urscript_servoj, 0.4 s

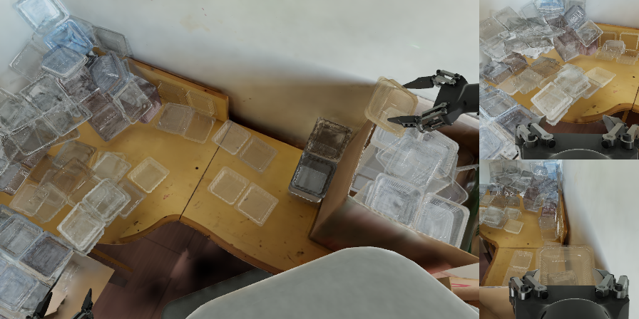R joints 18 -28 -30 105 55 -37 -70, 369 -452 489, 59 42 -69, 66 -75 11, 84. L joints 116 -70 -72 -136 -24 33 32, 302 327 221, 80 -23 -56, -27 -96 1, 89. Camera 99 -9 1080, 40 -15 -90, -35 -94 0
servoj([0.3145, -0.4859, -0.5162, 1.8369, 0.9531, -0.6503, -1.2138]) # right
rq_move(14) # right
servoj([2.0220, -1.2151, -1.2551, -2.3777, -0.4243, 0.5756, 0.5521]) # left
rq_move(0) # left

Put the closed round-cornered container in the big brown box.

servoj([0.0405, -0.4883, -0.2759, 1.7663, 0.8491, -0.6789, -1.3078]) # right
rq_move(19) # right
